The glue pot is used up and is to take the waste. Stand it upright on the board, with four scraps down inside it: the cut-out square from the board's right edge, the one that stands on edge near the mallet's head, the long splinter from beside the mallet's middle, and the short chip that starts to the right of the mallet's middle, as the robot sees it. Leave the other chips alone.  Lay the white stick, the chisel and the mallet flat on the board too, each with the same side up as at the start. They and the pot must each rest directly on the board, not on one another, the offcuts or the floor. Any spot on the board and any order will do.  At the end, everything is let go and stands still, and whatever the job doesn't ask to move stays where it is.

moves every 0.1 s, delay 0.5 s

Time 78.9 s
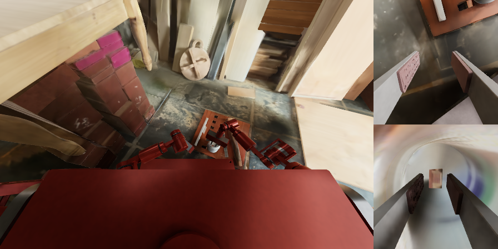C558 R557715331500600500584500446031e593620278 L498689320515598516573500431045e432621270 E500558

R497457503e511497504
R500449501e513496505
R504452498e512497504
R505468498e508498502
R503489499e503499501
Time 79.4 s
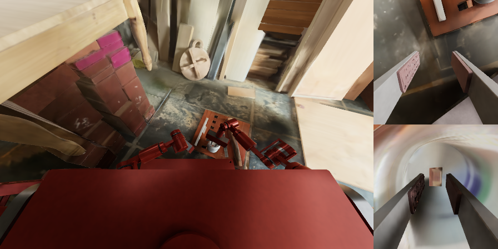C558 R557712331501600500584500446030e594620278 L498689320515598516573500431045e432621270 E500558

hold
hold
hold
hold
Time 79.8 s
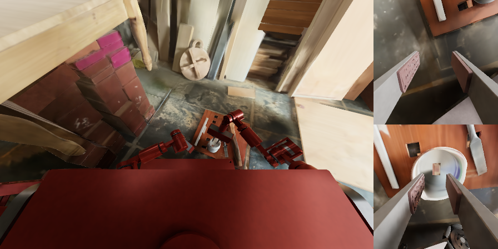C558 R557693331500600500584500446030e599619279 L498689320515598516573500431045e432621270 E500558

R506499497500503500500e506502497
R525495489499511501500e522505488
R546489479498520502500e541508477
R562484472499524501500e552507468
R567481469500523499500e554503464
R560483469500519497500e546499468
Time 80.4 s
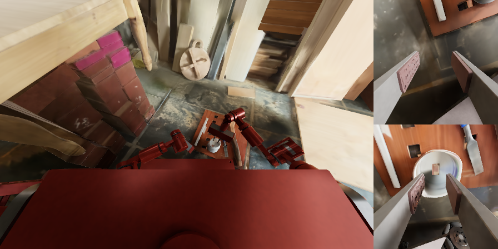C558 R558691331501600500584500445030e601619278 L498689320515598516573500431045e432621270 E500558

R537487479501511497500e529498478
R516495492500504499500e511499491
R503499499
hold
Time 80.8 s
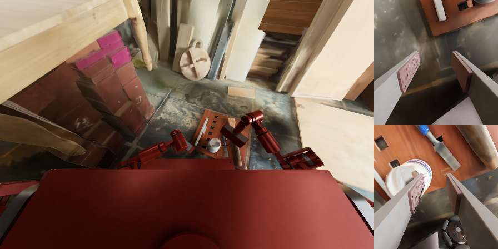C558 R578685322499600499564500423030e616622270 L498689320515598516572500431045e432621270 E500558

hold
hold
R501504497500501501500e502501495
R504515489498505503500e506503485
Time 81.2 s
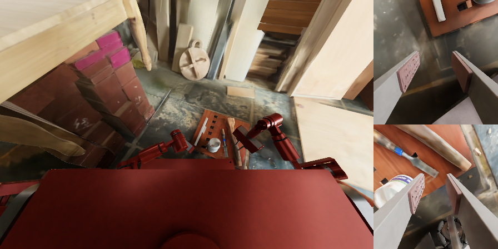C558 R591681315501600500552499414030e627621261 L498689320515598516572500431045e432621270 E500558

R508528477495511506500e511504474
R513539466494516508500e516503461
R520546457493521508500e520501451
R530550448492526508500e523496445
R541550441492530506500e525490439
R553545438493533503500e525482439
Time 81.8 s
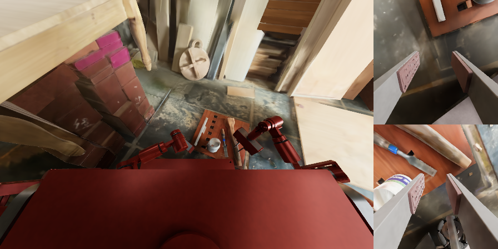C558 R592686311497600497547499412030e629622256 L498689320515598516573500431045e432621270 E500558

R565539435495534499500e526475440
R576531435496533495500e524469445
R584521436497532492500e523465452
R586511441499529489500e520463460
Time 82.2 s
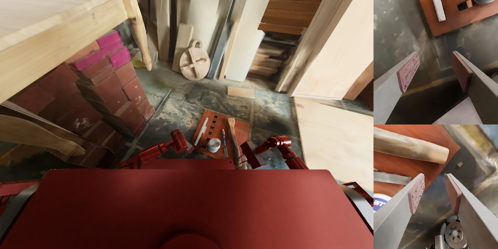C558 R602706292483598491514494401030e637621236 L498689320515598516572500431045e432621270 E500558

R583502448500524488500e517465468
R572496454500519489500e514469477
R555494467500514491500e510476485
R532495481500507494500e506487493
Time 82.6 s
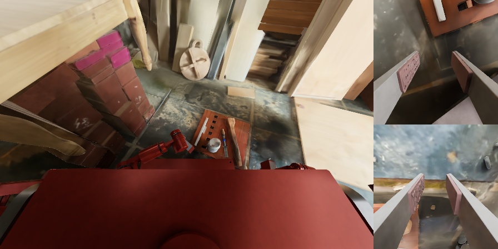C558 R631721265481598495464488407030e648611212 L498689320515598516572500431045e432621270 E500558

R512498493500502498500e502495497
R502499500
hold
hold
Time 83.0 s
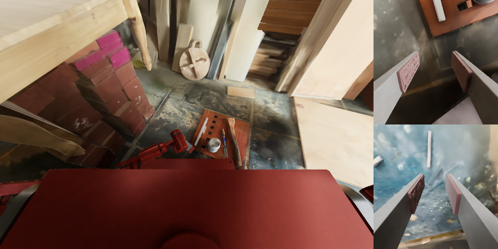C558 R663722244497600499434497425030e654597199 L498689320515598516572500431045e432621270 E500558

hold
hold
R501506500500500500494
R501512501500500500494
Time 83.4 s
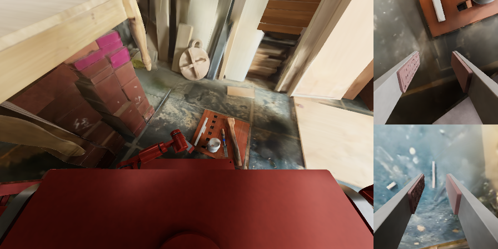C558 R669721241500600499431499428030e655595198 L498689320515598516572500431045e432621270 E500558

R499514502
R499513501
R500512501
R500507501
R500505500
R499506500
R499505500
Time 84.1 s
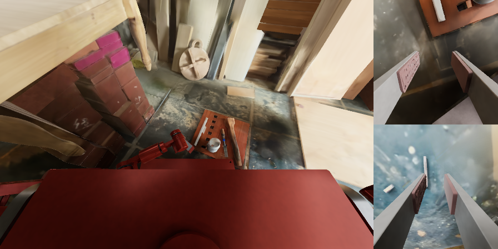C558 R670725242500600499430500428024e654598199 L498689320515598516572500431045e432621270 E500558

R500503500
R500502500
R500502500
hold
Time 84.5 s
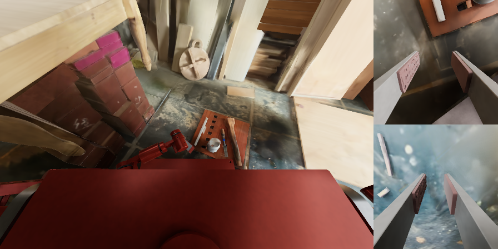C558 R670729242500600499430500428024e652601201 L498689320515598516572500431045e432621270 E500558

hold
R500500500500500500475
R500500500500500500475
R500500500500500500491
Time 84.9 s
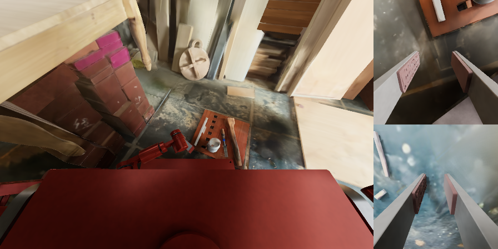C558 R670730242500600499430500428024e651602201 L498689320515598516572500431045e432621270 E500558

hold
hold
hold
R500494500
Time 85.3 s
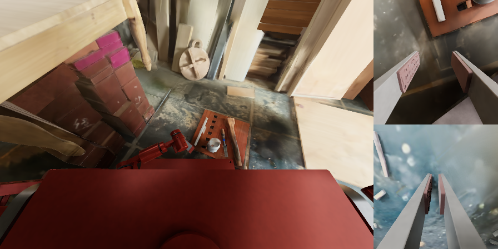C558 R670730242500600499430500428004e651603202 L498689320515598516572500431045e432621270 E500558

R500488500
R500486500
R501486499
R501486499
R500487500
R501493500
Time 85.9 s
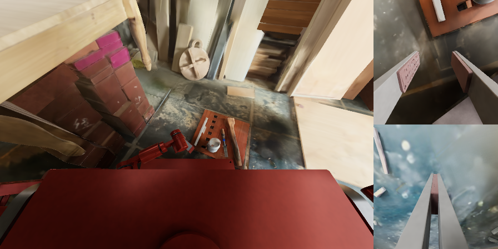C558 R669729242500600499431500428000e652601201 L498689320515598516572500431045e432621270 E500558

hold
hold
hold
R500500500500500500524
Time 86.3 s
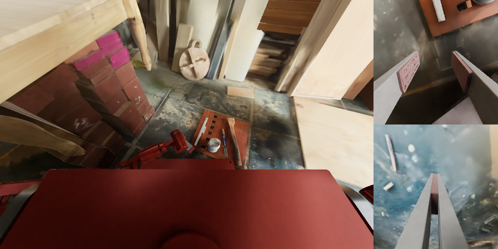C558 R669723242500600499431499428000e654597199 L498689320515598516572500431045e432621270 E500558

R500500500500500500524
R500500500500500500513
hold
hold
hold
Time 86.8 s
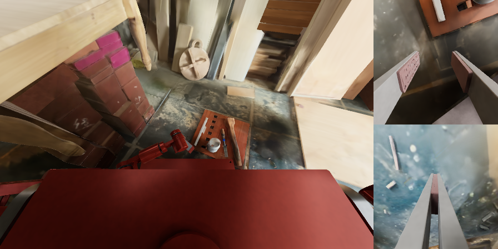C558 R669722242500600499431500428005e655596198 L498689320515598516572500431045e432621270 E500558

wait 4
R507500502e500501502
R523499507500500499500e500506509
R536498513e500510515
R538497515e500511520
R530497513e500510519
R517498510500501501500e500506513
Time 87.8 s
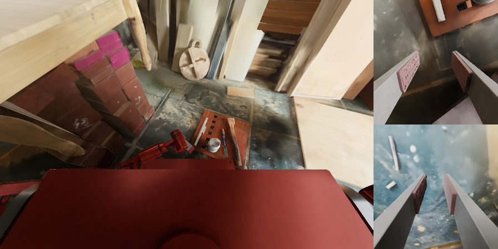C558 R670722242500600499431499428023e655596199 L498689320515598516572500431045e432621270 E500558

R506499505e500502506
hold
hold
hold
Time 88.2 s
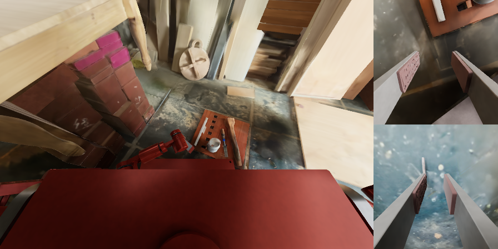C558 R684721246501600499431500428023e655599204 L498689320515598516572500431045e432621270 E500558

hold
R500505500
R500512500500499500500
R500514500
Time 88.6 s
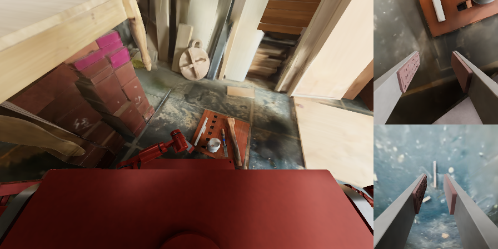C558 R687721248500600499430499429023e655601208 L498689320515598516572500431045e432621270 E500558

R499513501501499500500
R499512501
R500508500
R500505501
R500505500
R500505500
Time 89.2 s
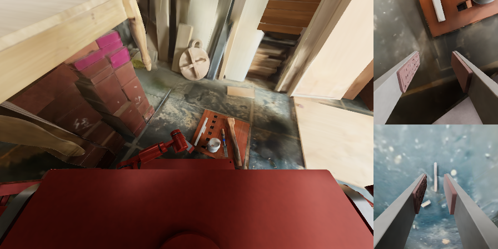C558 R687725248500600499431499428023e654604210 L498689320515598516572500431045e432621270 E500558

R499504500
R499502501
R500502500
hold
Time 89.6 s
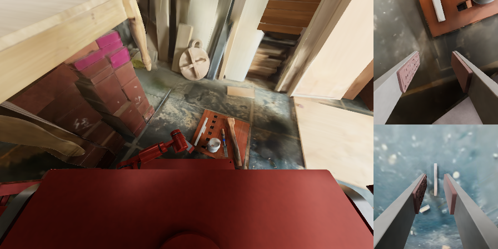C558 R687729248500600499431500427023e652607212 L498689320515598516572500431045e432621270 E500558

hold
R500500500500499500476
R500500500500499500476
R499500500500500500491
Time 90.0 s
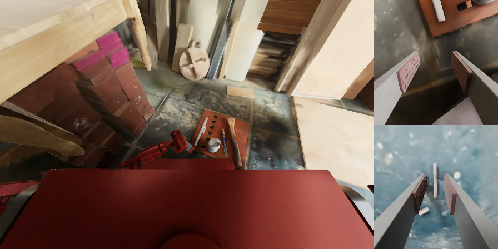C558 R687730248500600499431500428023e651608213 L498689320515598516572500431045e432621270 E500558

hold
hold
hold
R500494500
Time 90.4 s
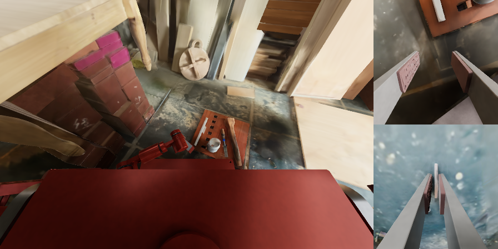C558 R688730249501600500432500427006e651608214 L498689320515598516572500431045e432621270 E500558

R500488500
R501486500
R501486500
R501486500
R501487500
R501493500
